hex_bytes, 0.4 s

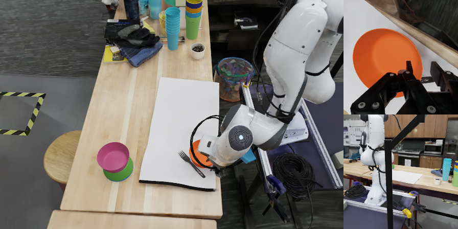R 153 966 492, -10 96 25, 38 27 -88, 36. Camera 1012, 0 80 61, 100 0 0

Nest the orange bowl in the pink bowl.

7FF8017F9800800800985
